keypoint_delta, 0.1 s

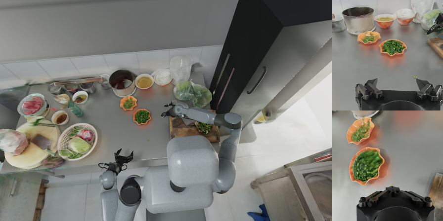R -71 1309 675, -52 82 25, 82 38 43, 2. L -314 1239 358, 16 57 80, 98 -1 -19, 89. Camera 1430, -2 87 48, 100 2 0

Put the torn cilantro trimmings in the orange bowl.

R474511509488491498479488497
